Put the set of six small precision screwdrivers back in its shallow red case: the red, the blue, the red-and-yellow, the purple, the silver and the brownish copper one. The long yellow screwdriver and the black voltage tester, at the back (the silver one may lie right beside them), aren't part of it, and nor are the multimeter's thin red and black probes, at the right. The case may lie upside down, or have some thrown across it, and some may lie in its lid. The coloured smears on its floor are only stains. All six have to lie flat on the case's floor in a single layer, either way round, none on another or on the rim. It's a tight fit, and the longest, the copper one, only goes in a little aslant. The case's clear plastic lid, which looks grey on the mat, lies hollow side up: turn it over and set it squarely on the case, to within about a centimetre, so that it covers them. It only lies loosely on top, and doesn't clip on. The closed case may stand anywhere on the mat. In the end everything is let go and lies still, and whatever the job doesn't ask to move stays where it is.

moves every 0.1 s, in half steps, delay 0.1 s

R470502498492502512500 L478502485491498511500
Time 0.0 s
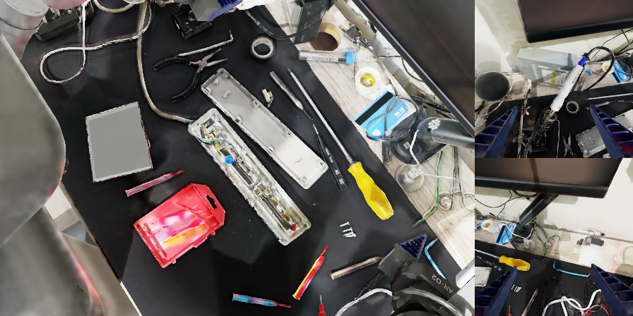C575 R575687266551561561577501436104e498656177 L499688374573561533543498410103e405681324

R439506494485504525500 L457504469482498522500
R453498500490502515500 L472494479488500514500e495488554
R453498500487502515500 L471494481490500515500e491484563
R438504495484504523500 L454502472484500523500
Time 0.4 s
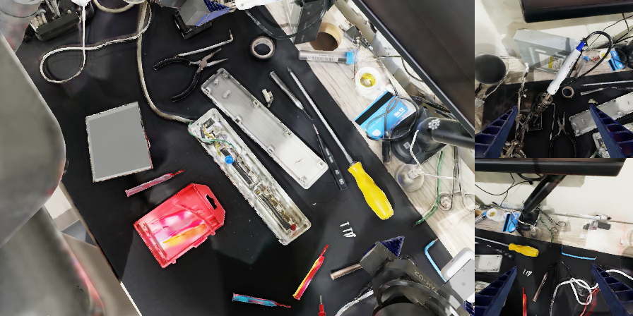C575 R565688264544572554574506433104e501654178 L492689369564572527545493411103e405680331

R455498501490500515500 L472496479490500515500
R455500498488502517500 L472498482490498515500e462452601
R438504495484504523500 L456502470482498522500e435414653
R456498500490502515500 L462502483491500519500
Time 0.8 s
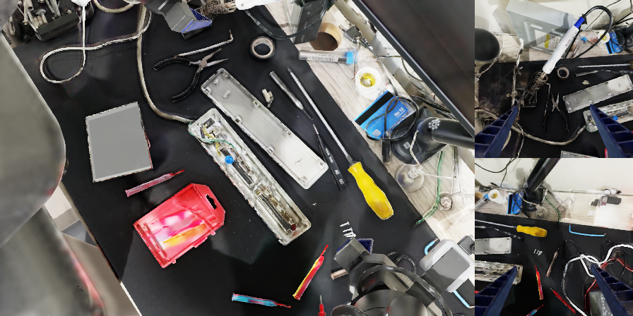C575 R554689263533583545571510430104e507651180 L485690363554582518547488413103e403674345

R455500498488502517500 L467500482489500518500
R437504494484504526500e543460511 L457504466481500523500e485430574
R456500500490502515500e537452498 L468502486491500517500e484440559
R459502494487502515500 L468502483491500517500
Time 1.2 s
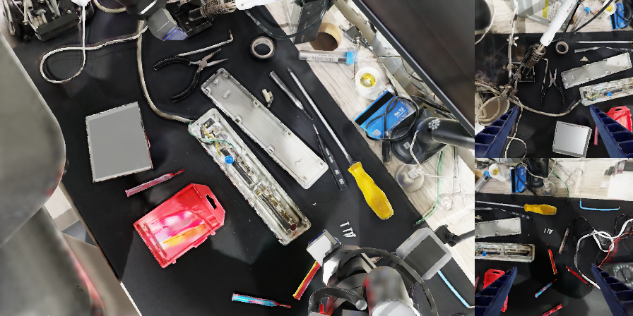C575 R543690263521591536567514427104e514647183 L476690358541591509549487414103e398660363

R434504493484504526500 L454502469481498523500
R456500497488502517500e528464509 L470500482488498517500e495452535
R460502499491502514500e528458504 L472502485491498514500e493458528
R455504493487504518500 L464502476487500518500
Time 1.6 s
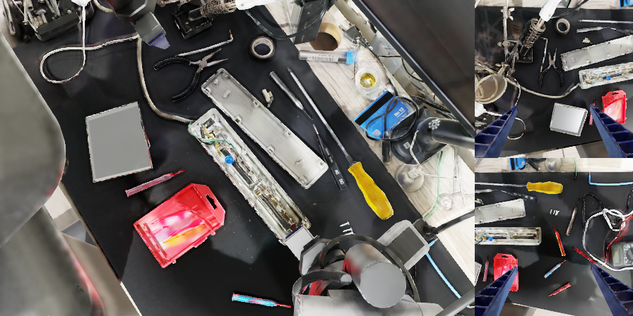C575 R533690262509596528563516424104e520641185 L469691353529596501552485416103e397652369

R455504496487502518500 L467502479487500518500
R475500499494500511500e517470503 L483500491493498510500
R479500498497502508500e516458496 L486500494496498507500e491460522
R480502494493504507500 L482500489494500508500e488450525
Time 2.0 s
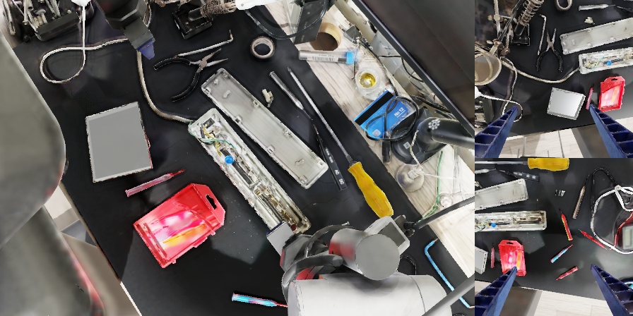C575 R525691261500598521560517422104e524636187 L464691349520598493554483418103e397648371

R476502498493500510500 L482502492495500510500
R480502499495500510500e513472505 L486502491494498508500
R486502500497502506500e513464499 L489500494496498507500e494466514
R490502495496502504500 L492500494496500504500e492454518
